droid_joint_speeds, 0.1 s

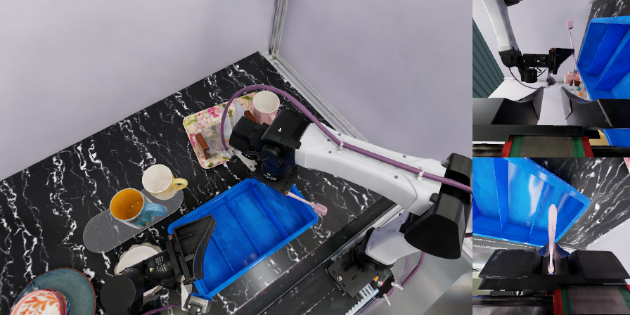R joints 24 99 85 -78 3 0, 251 -205 146, 0 -6 -100, 40 -91 6, 10. L joints -29 101 34 79 70 76, 264 -8 211, -17 -98 7, -4 -6 -100, 41. Camera 153 2 757, 35 -24 -91, -56 -83 0

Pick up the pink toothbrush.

[-0.07, -0.12, 0.03, 0.00, -0.35, 0.06, 1.00, 0.00, 0.00, 0.00, 0.00, 0.00, 0.00, 0.53]
